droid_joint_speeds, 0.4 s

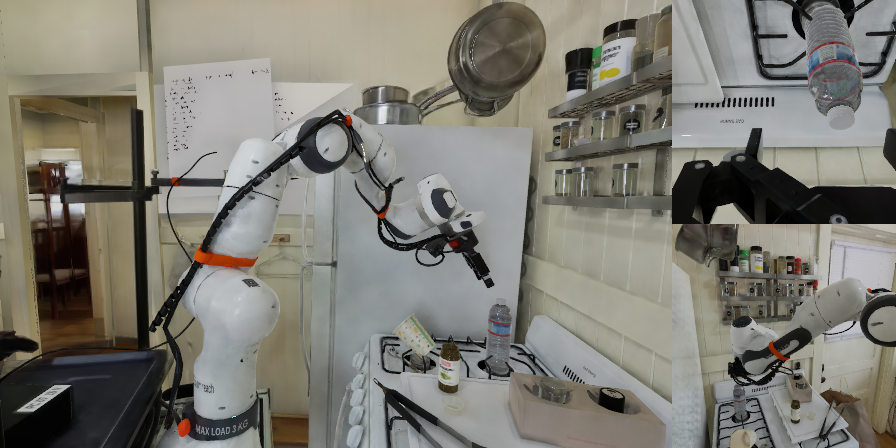R joints 31 17 -11 -104 -29 139 60, 697 200 271, 48 -21 -85, 37 93 -3, 87. Camera 64 -611 522, 22 97 -10, 98 -22 3

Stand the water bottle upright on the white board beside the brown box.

[-0.13, 0.15, 0.10, 0.23, 0.23, -0.08, -0.27, 0.00]
